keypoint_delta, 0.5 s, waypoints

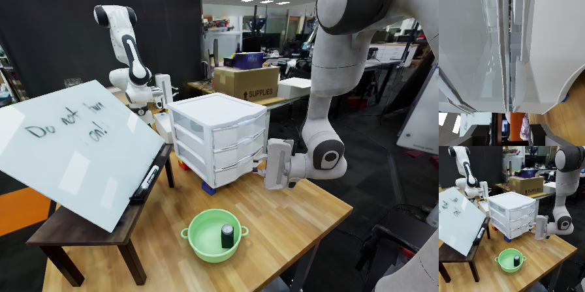R 118 396 549, -99 1 10, 1 100 0, 32. Camera 536, -2 50 87, 100 3 0

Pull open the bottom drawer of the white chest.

R494508504500502500499493500
